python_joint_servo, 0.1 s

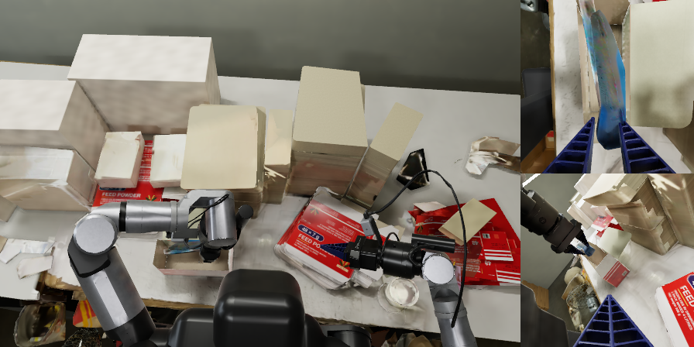R joints 13 -67 -32 -121 -138 71 -110, 280 -196 279, 28 91 -30, 65 -41 -65, 0. L joints 57 161 88 -117 114 88 -83, 287 136 200, 0 29 -96, 100 1 0, 29. Camera 9 -31 1242, 45 2 -89, 3 -100 0
right.servo_j([0.225, -1.177, -0.559, -2.110, -2.416, 1.239, -1.923])
right.gripper.move(0.000)
left.servo_j([1.002, 2.815, 1.537, -2.037, 1.982, 1.529, -1.444])
left.gripper.move(0.029)

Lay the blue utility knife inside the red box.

left.servo_j([1.000, 2.816, 1.539, -2.033, 1.979, 1.527, -1.446])
left.gripper.move(0.015)
